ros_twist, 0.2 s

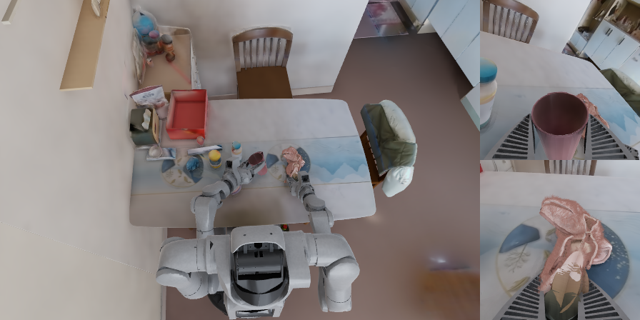R 464 -247 20, 77 10 -64, 12 -99 -1, 44. L 473 -48 161, 66 -57 -48, -37 -81 45, 74. Camera -122 44 1322, 47 -1 -88, -4 -100 -1

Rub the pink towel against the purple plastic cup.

right_twist: {linear: {x: -0.001, y: -0.017, z: 0.070}, angular: {x: 0.00, y: 0.00, z: 0.00}}
right_gripper: {position: 0.000}
left_twist: {linear: {x: 0.002, y: -0.026, z: 0.029}, angular: {x: -0.26, y: 0.22, z: -0.17}}
left_gripper: {position: 0.033}
